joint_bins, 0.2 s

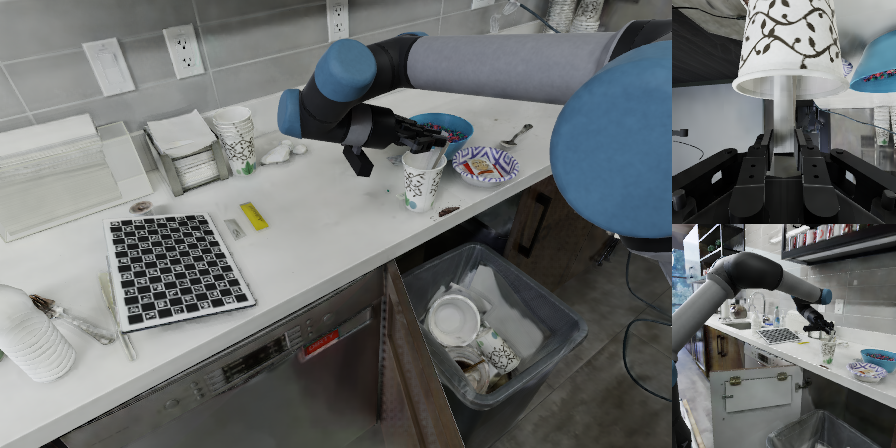R joints -172 -45 55 -53 -150 -39, 670 9 161, -25 -91 -34, 97 -26 0, 20. Camera 179 514 524, 67 -38 -64, -52 -85 -5

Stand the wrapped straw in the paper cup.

128 128 128 128 128 128 59
